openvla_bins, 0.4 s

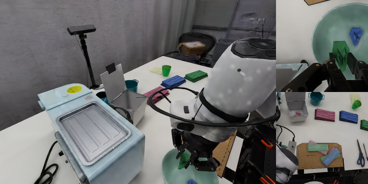R 138 201 404, -9 77 63, 59 56 -59, 28. Camera 523, 0 -84 -55

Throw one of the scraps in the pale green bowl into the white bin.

90 57 169 125 126 131 1
